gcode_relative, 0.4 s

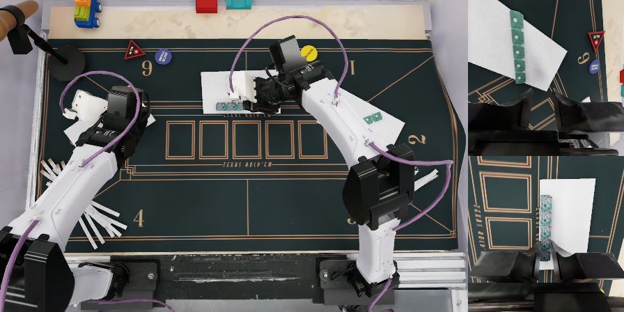R 445 -42 33, 0 64 -77, 100 1 1, 23. L 400 265 56, 45 34 -83, 86 -41 30, 42. Camera 209 17 813, 12 -1 -99, -1 -100 1

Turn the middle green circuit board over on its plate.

T1 G91 G1 X0.2 Y-0.1 Z0.5 A0.3 B0.2 C0.0 S16.4
T2 G91 G1 X-10.2 Y16.6 Z4.2 A6.3 B3.7 C0.2 S42.1
